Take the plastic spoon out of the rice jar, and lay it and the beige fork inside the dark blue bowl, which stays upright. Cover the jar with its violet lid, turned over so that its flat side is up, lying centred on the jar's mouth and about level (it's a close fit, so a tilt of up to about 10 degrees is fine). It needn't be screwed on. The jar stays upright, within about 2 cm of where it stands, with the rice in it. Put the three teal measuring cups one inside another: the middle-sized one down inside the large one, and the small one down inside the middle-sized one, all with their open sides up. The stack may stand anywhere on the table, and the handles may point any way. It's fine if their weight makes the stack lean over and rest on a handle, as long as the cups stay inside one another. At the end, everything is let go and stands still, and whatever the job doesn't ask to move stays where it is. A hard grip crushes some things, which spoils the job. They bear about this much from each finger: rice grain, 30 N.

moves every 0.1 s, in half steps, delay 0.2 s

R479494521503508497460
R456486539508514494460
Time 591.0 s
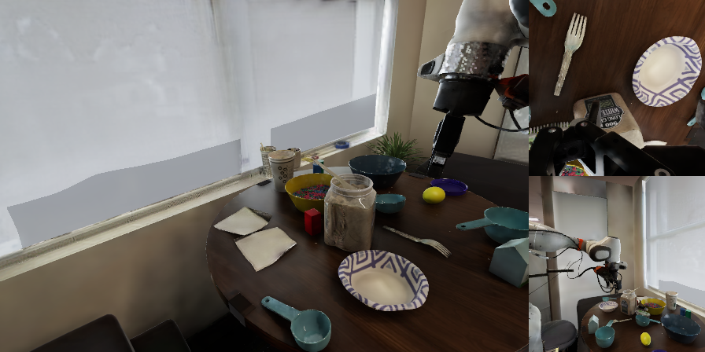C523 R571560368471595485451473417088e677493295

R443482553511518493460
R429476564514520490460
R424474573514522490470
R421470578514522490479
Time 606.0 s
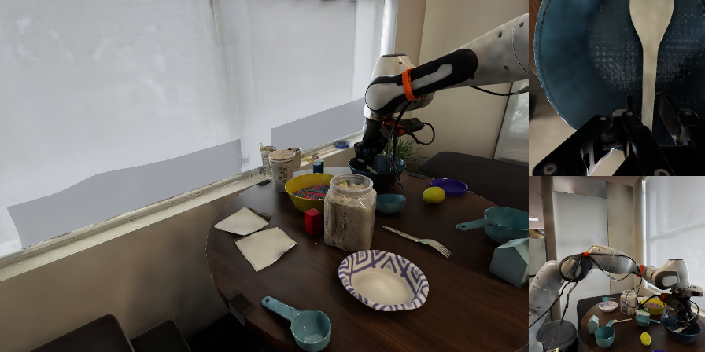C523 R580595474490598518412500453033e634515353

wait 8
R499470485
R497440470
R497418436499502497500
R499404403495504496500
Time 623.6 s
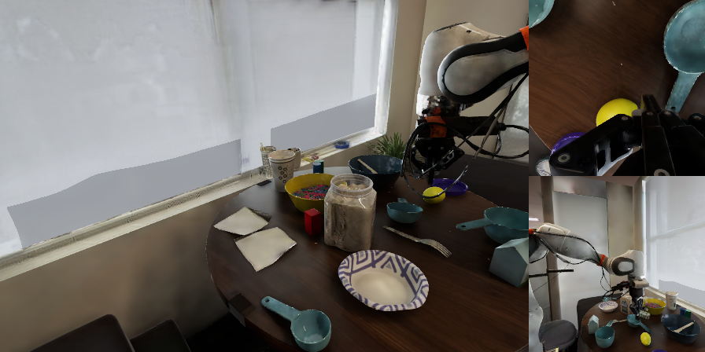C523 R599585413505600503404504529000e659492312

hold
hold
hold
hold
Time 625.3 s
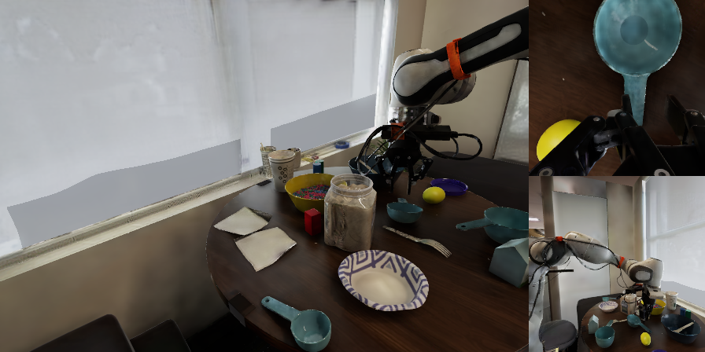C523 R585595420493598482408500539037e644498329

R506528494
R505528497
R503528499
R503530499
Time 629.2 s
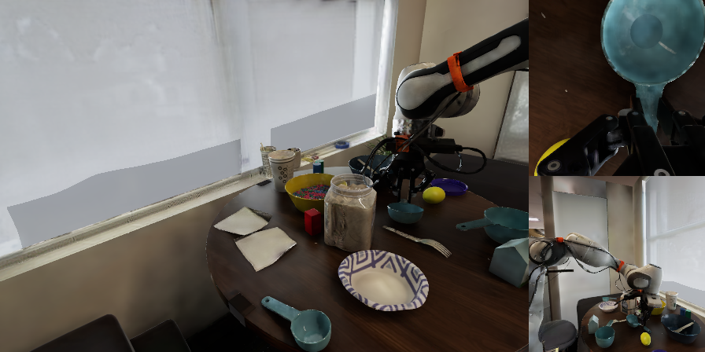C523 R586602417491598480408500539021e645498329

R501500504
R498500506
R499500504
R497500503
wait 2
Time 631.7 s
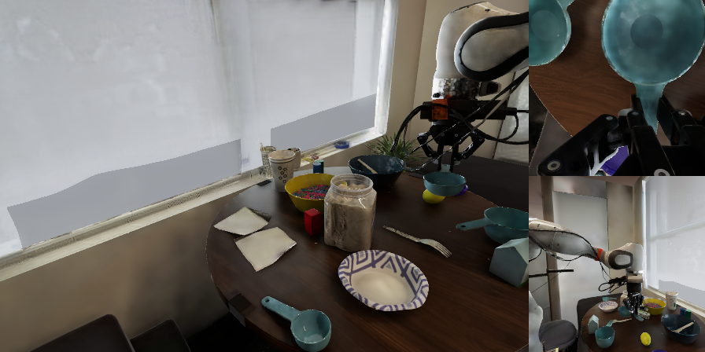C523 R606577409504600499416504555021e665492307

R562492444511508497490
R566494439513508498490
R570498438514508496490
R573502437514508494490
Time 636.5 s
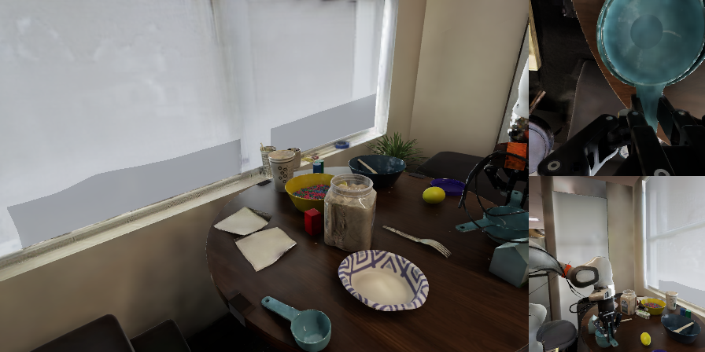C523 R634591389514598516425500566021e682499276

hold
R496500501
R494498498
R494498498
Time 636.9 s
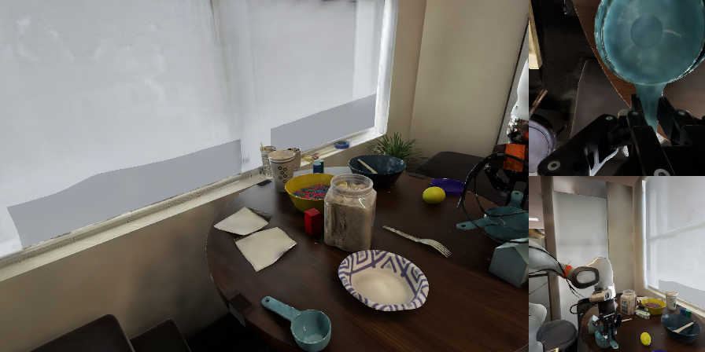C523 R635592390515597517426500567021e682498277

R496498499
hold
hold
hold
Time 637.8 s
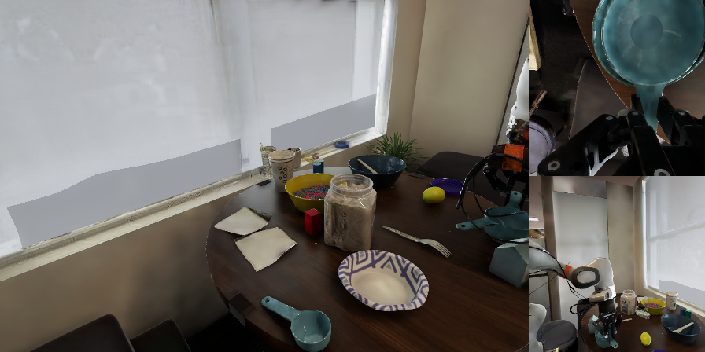C523 R634592390515597517426500567021e683498277

hold
hold
hold
hold
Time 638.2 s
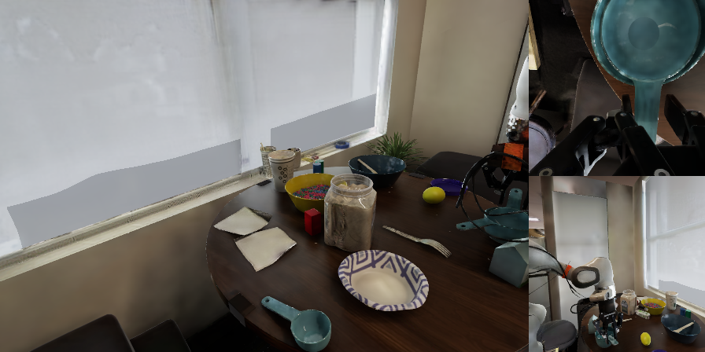C523 R634592390515597517426500567038e682498277

hold
hold
hold
hold
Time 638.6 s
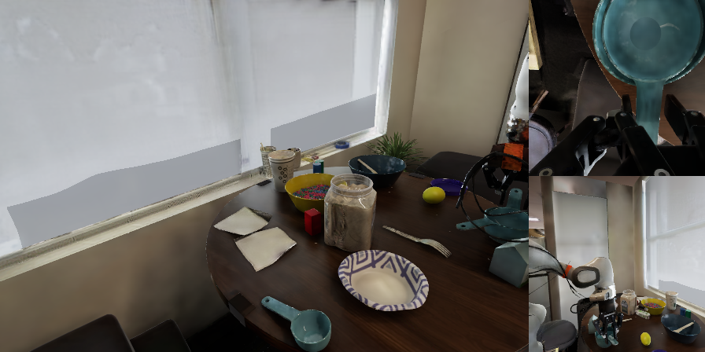C523 R634592390515597516426501567038e682498278

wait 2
R494466492500498500500
R490432486498494499500
R465424472497486501500
R442428458495478503500
R428442450495472503500
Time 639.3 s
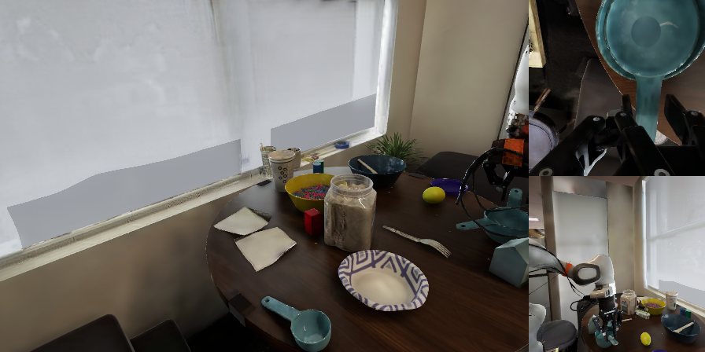C523 R634589390517597515426502567038e683498278

R446464460495478503500
R443476461495478503500
R437482459493476502500
R425484453493472502500
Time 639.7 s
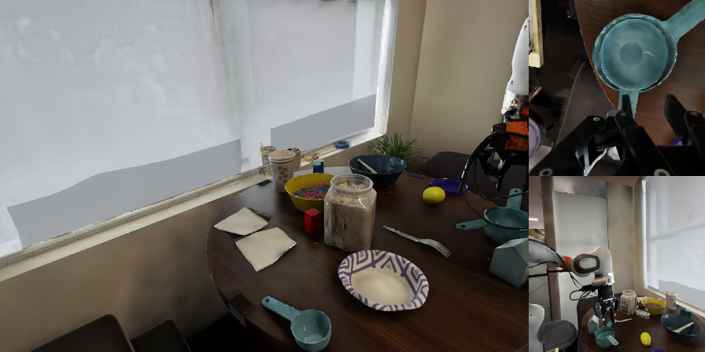C523 R625579384514598514418503558038e686499277

R440488464494478500500
R435492467494478500500
R431496467492476499500
R417496463492474499500
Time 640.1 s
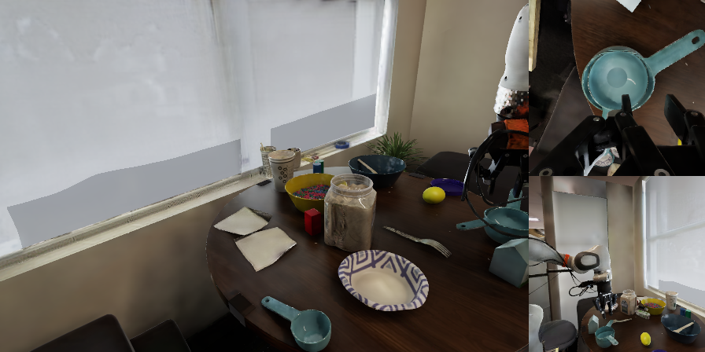C523 R615577378512598513412504548038e686499279

R435498473494480500500
R431498474492478499500
R427500473492476499500
R415500469490472499500
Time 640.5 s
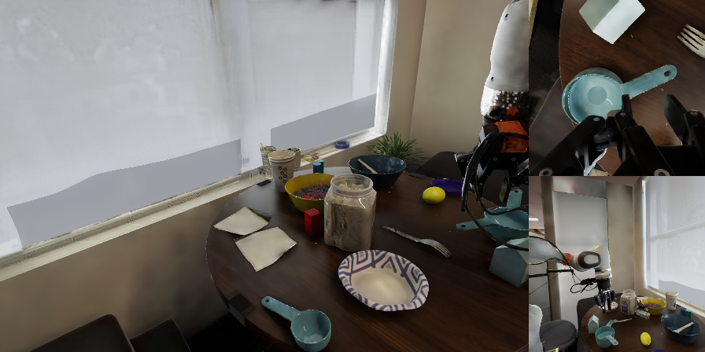C523 R605576373510599512407505537038e685498282

R435500475492480498500
R430502476492480498500
R424504474492476499500
R413504470491472501500
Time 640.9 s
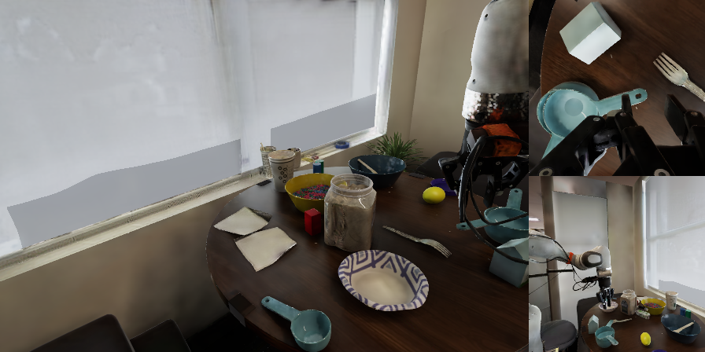C523 R594576369509599509404506526038e681496287

R431504478494480500500
R426506481494480500500
R421508479491476501500
R409508475491472501500
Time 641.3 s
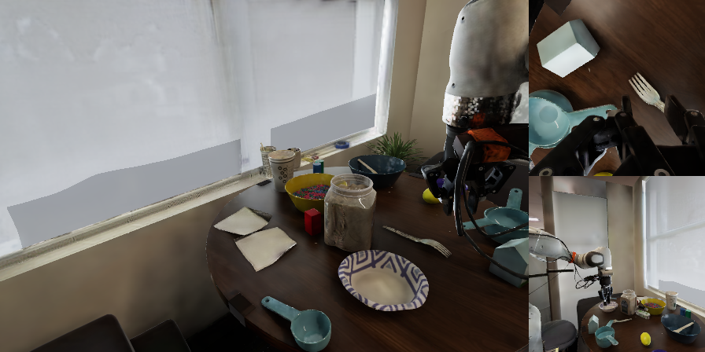C523 R584577364509599507401507514038e676494291

R426508483493480502500
R421508483493480502500
R415510483493476502500
R404510480491472503500
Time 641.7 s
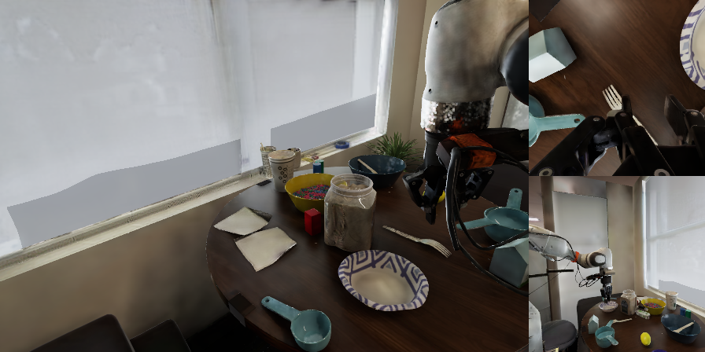C523 R575577360508600505400508503038e671492295

R423510486493480502500
R418512487493480502500
R414512485492478504500
R404512480492474504500
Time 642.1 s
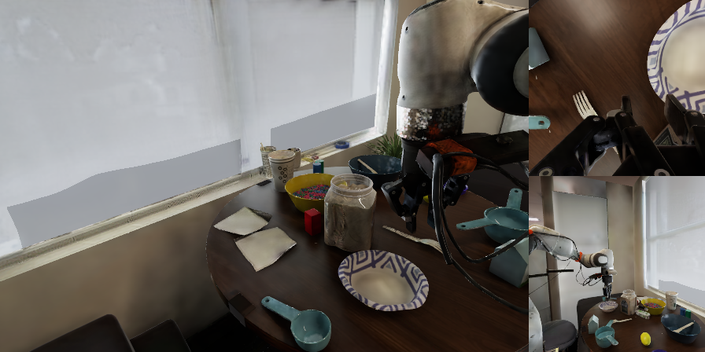C523 R564578357508600502401508491038e664492300

R423510486492480504500
R416512486492478504500
R412514487492476504500
R400514483491472503500
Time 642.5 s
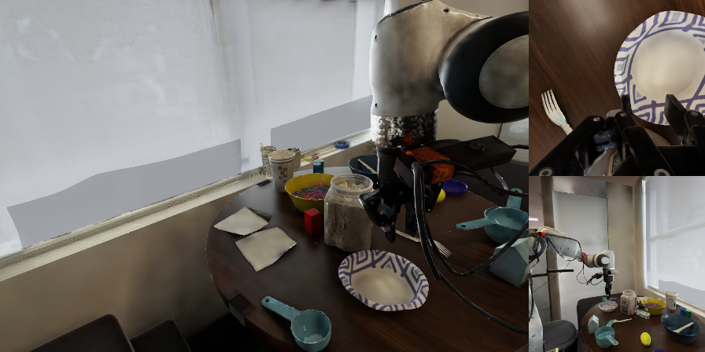C523 R552580353508600500403508479038e655492305

R420512487492480504500
R418514487493480502500
R414514485491478501500
R405514482491474503500
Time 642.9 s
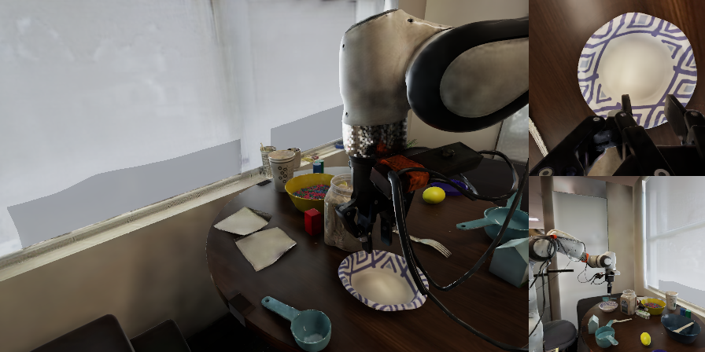C523 R542582351508600498405507468038e647493309

R425510486491480501500
R423514486491478501500
R419514485489476501500
R407516481489474501500
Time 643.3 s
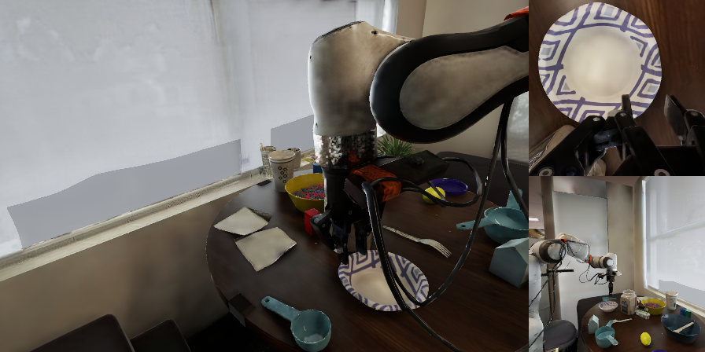C523 R530584348508600496410505457038e637496313

R425512486489480501500
R420516487489480501500
R418516487489478501500
R414516485489476501500
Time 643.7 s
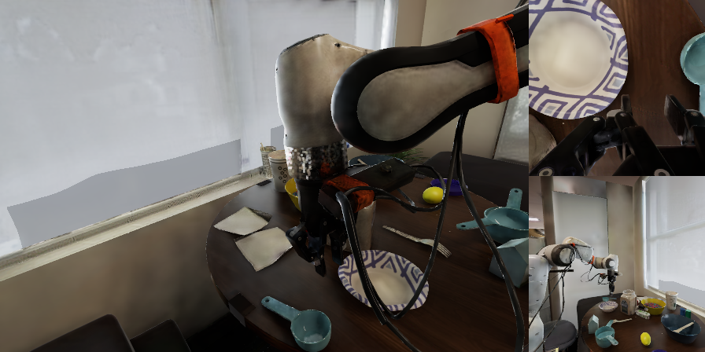C523 R519587345509599494416504446038e627500316

R423514486491480501500
R432514491493484502500
R443512494495490503500
R453510497497492501500
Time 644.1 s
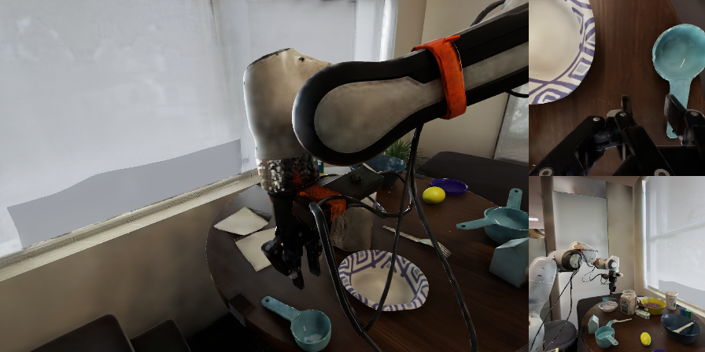C523 R509590342510599491422502437038e618506319

R461506498497494501500
R466504500
R470502503
R473502504499496502500
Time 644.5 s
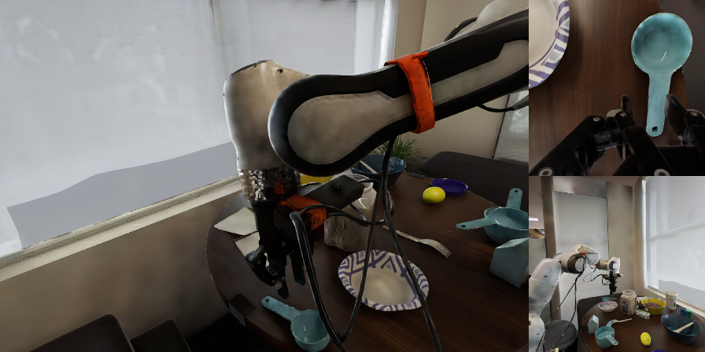C523 R503592340510599489424500435038e612510321

R475502505
R475504505
R482502505
R487500506
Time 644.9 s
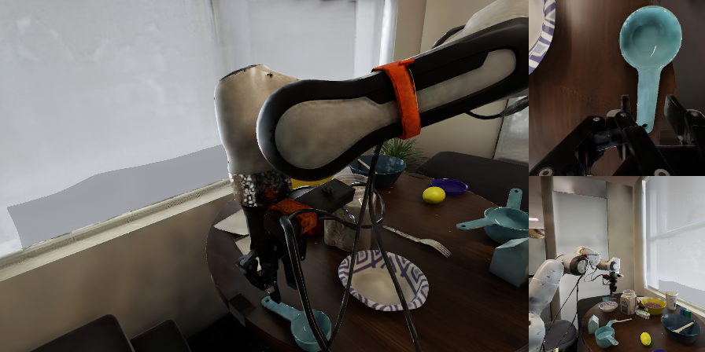C523 R500593339510599488425500434038e610512321

R491498508
R494496511
R494494511
R495496509
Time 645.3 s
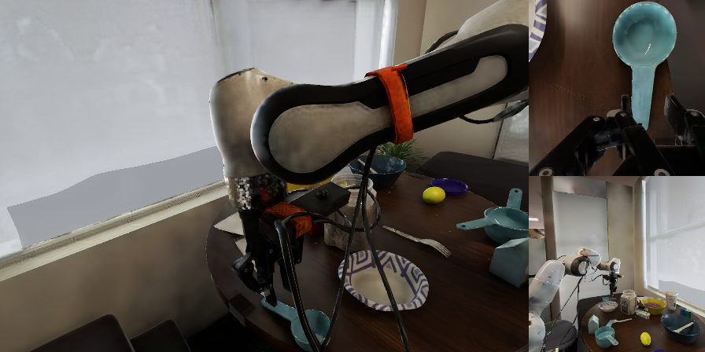C523 R498594339510599488425499434038e608514321

R497496510
R499498508
R500500506
R501500504
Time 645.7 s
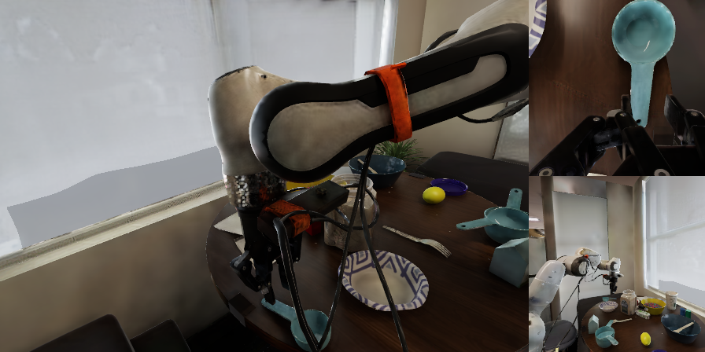C523 R498593339509599489425500433038e608514321

hold
hold
hold
hold
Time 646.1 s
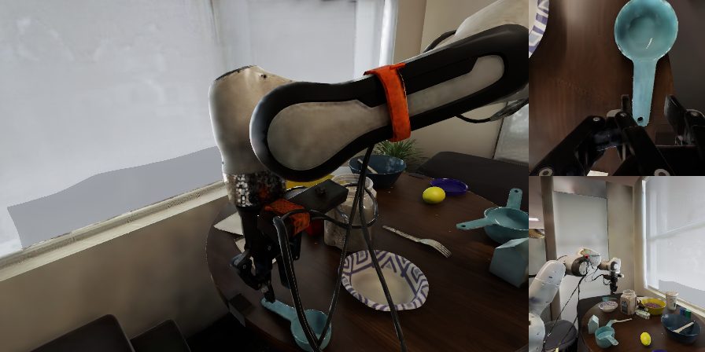C523 R497593340509599489426500433038e608514322

hold
R503516499500498500500
R503528497
R504538495
R504540493
R502536494
R499526496
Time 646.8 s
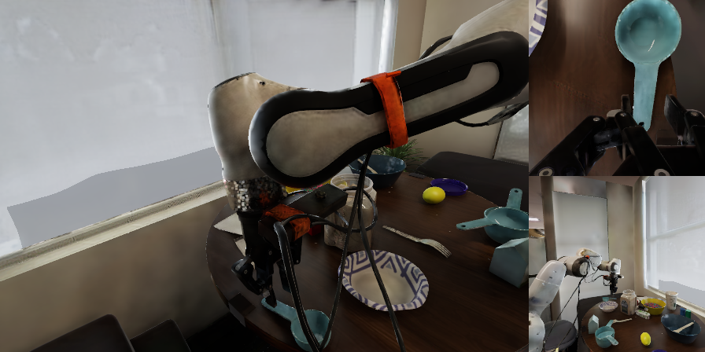C523 R498596340511599488426500433038e607515322

R499522497
R501520498
R501522498
R501526498
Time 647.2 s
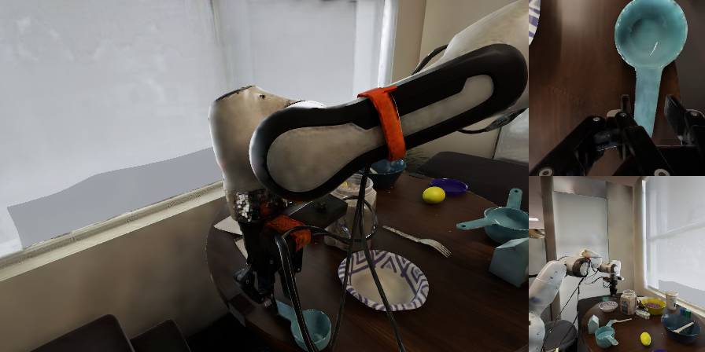C523 R498599339512599488426500432038e607515322

R501522498
R500518500
R500512500
R499508502
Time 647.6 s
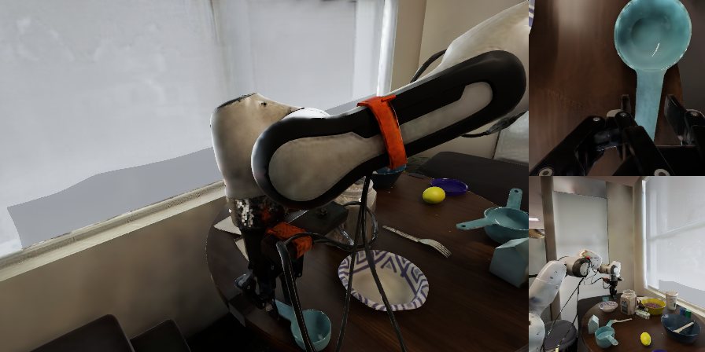C523 R499602339511599488426500432038e607515322

R499506502
R502504501
R504502501
R506496500
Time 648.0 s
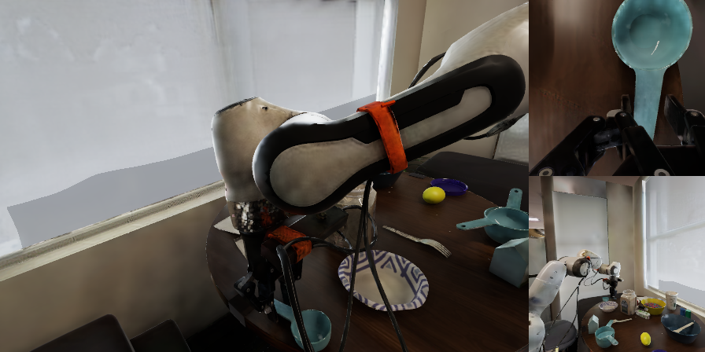C523 R498603339510599488426500432038e607515322

R508494501
R506492502
R506494502
R503498503
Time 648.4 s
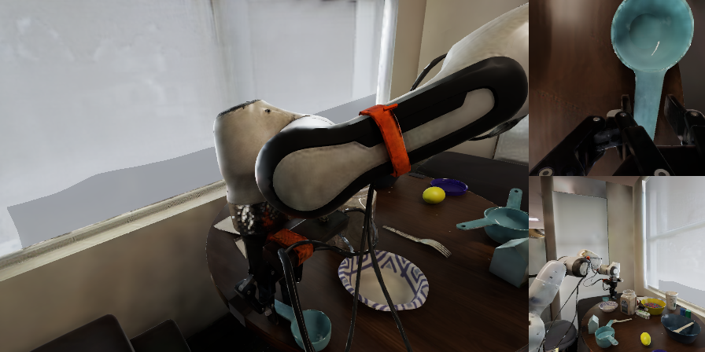C523 R498604338509599489426499432038e607515322

hold
hold
R496504499
R496502499
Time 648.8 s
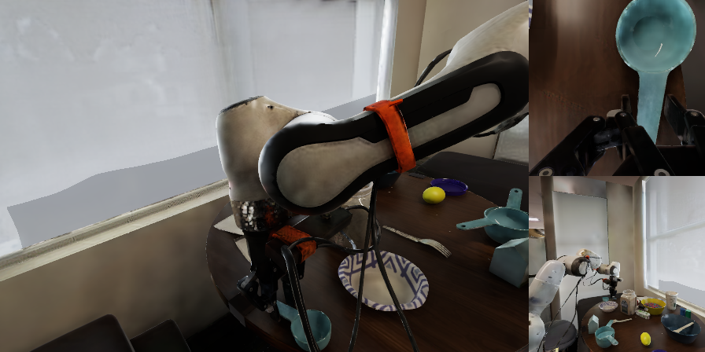C523 R499603339509599489426500432038e608514322

R496500499
R496500499
R496500499
R496500499
R496500499
R496500499
R496500499
R496500499
R496500499
R496500499
R496502499500498500462
R496504499500498500462
R496504499500500500466
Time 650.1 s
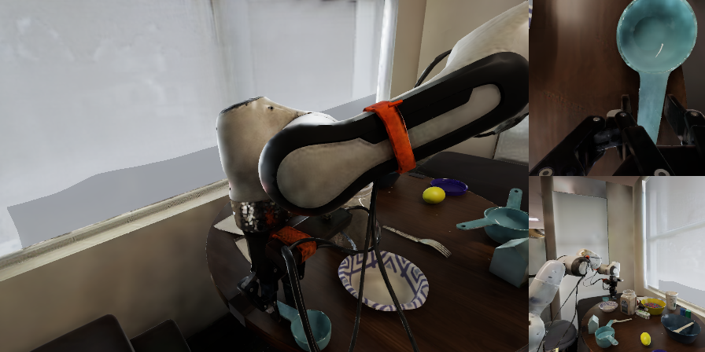C523 R499603339510599489426500432038e608514322

R497504501500500500475
R497504501500500500479
R497504501500500500479
R503484503500500500479
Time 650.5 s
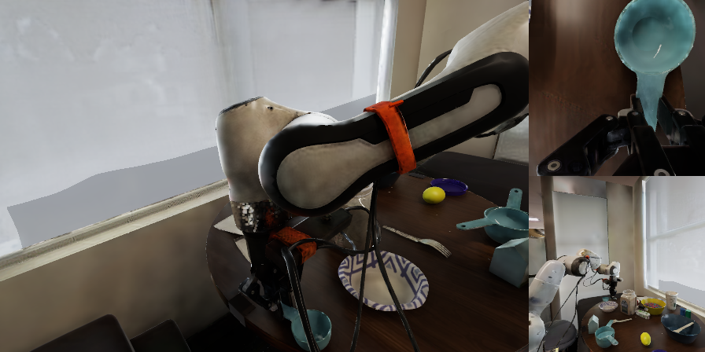C523 R499603338509599489427500432021e609513322

R509464505
R545440516503502503490
R586422525505502504490
R612422529505502504490
R628430526505502504490
R632444521
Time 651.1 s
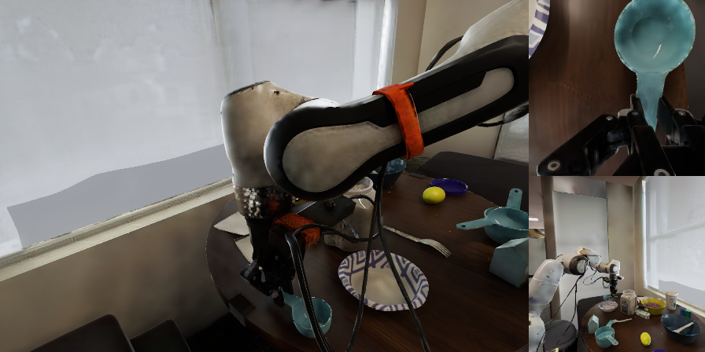C523 R501597342507599491426500433021e612510321

R606466509501502503490
R604476508503502505490
R602482509503502505490
R611480514503502505490
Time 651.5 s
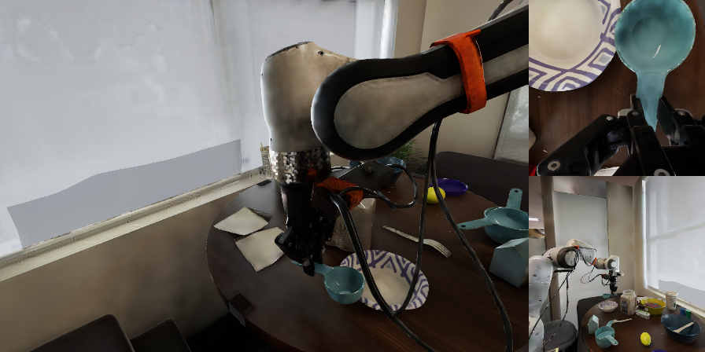C523 R515588347506600495426501433020e625502318

R595482511
R597480512502502507490
R599480513502502507490
R608480518502502507490
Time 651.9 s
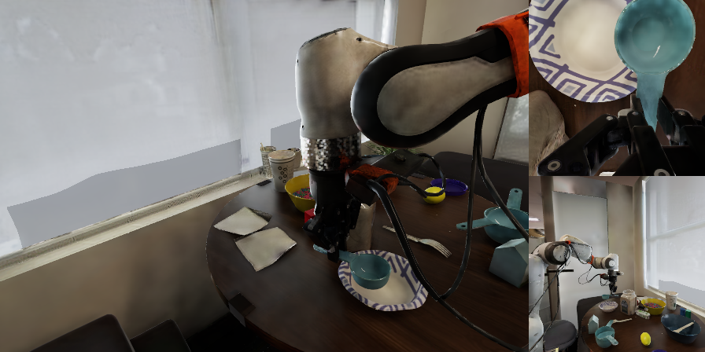C523 R525585351505600497425502434020e634497315

R593484511502502507490
R594484513502502507490
R596484514502502507490
R603484518502502507490
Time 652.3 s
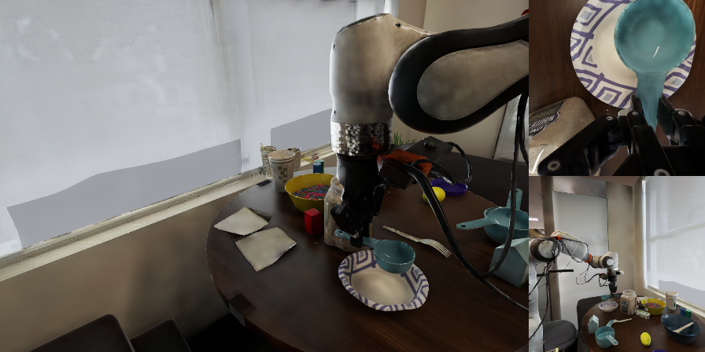C523 R537582356503600499425502434020e645494310

R588488513502502507490
R590488514504502508490
R594490515504502508490
R600490521504502508490
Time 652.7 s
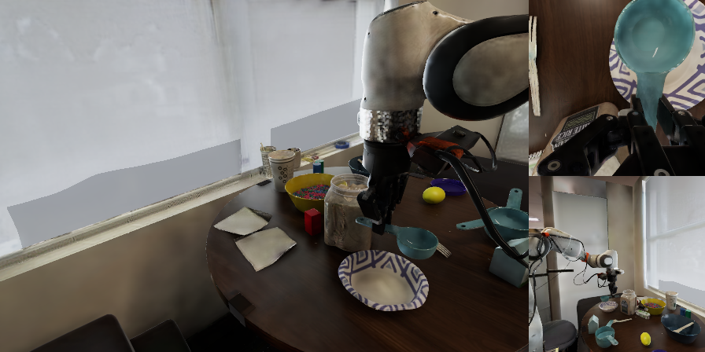C523 R548579360501600501424501435020e654492306

R587492517505500506490
R588492520505500506490
R591494523506500506490
R600494530508502507490
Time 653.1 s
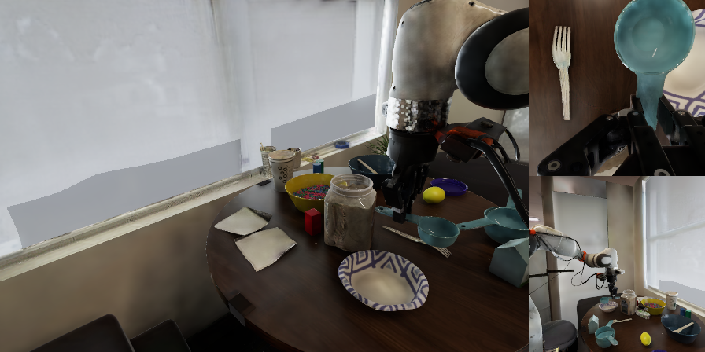C523 R559577365498600502423500436020e663492302

R585496523507502504490
R589498524510500503490
R592498527510500503490
R600500536511500504490
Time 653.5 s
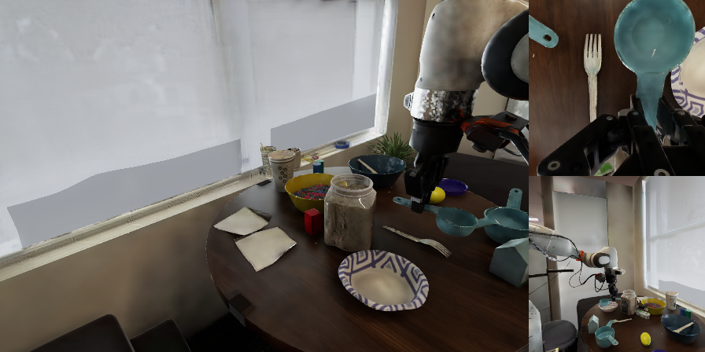C523 R570576369495600503423498437020e670492298

R585500529510500503490
R587502530510500503490
R591502531510500503490
R598504535511502504490
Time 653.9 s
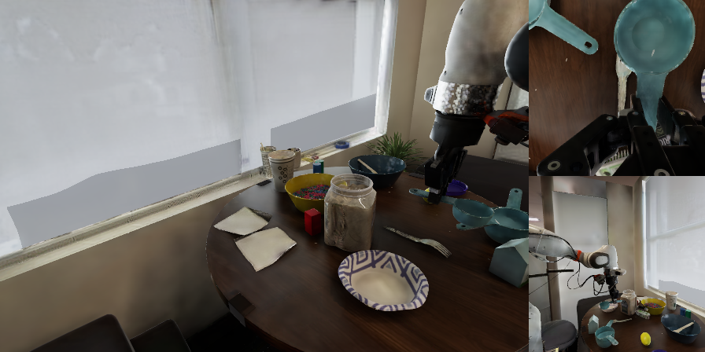C523 R581575375493600505422498437020e677493294

R583504529510500501490
R583508529510500501490
R585510529510500503490
R588512532510500503490
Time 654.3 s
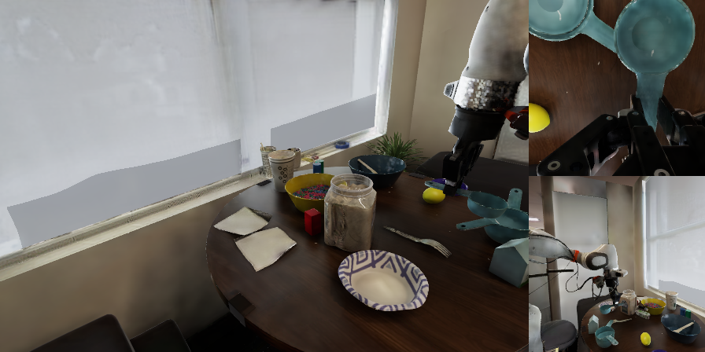C523 R592575381491599508422498438020e682495290

R581512528510500503490
R571514522510500501490
R558516514510500501490
R549518509508500501490
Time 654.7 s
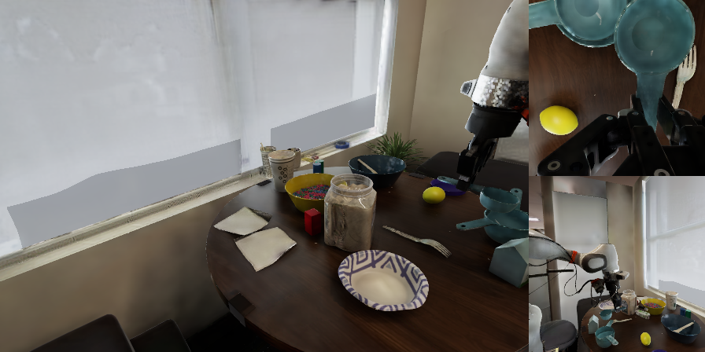C523 R601575386489599510422497438020e685497288

R544518508508500501490
R540516506507500498490
R536512505507500498490
R534510505507500498490
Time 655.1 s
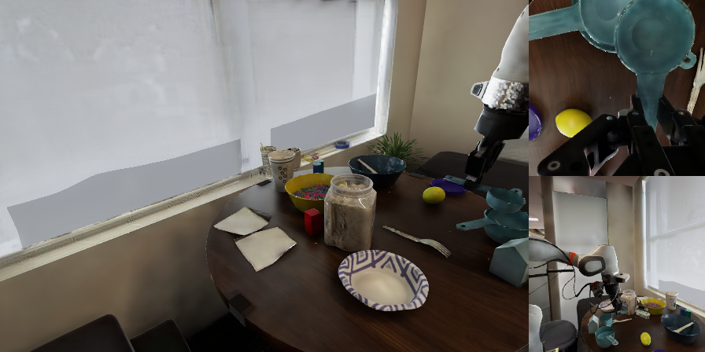C523 R607578389487598512421497438020e687498286

R532510504507500498490
R532510504506500500490
R530510503506500500490
R525508500507500498490
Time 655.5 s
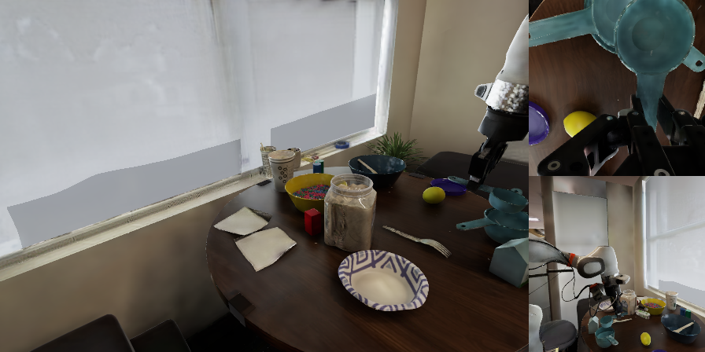C523 R610579390487598513421497439020e688498285

R522506497507500498490
R518504495505500497490
R516504495505500497490
R516502497505500497490
